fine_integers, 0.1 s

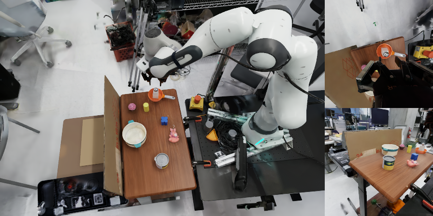R 531 -268 132, -1 0 -100, -99 15 1, 54. Camera 525 435 1049, -2 -51 -86, -100 4 0
53068,-26785,13224,20498,-23770,-79,5437

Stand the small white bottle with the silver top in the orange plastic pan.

done
